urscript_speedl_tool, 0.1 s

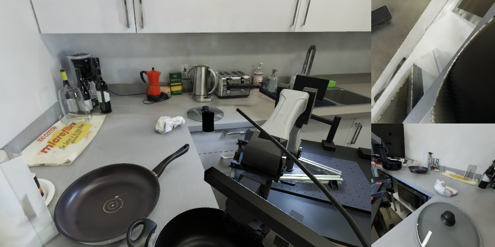R 114 483 350, -6 100 -6, -70 -8 -71, 7. Camera 543, 0 45 89, 100 0 0

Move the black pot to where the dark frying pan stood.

speedl(in_tool([-0.064, -0.064, -0.178, 0.13, -0.01, 0.08]), a=5)
rq_move(255)
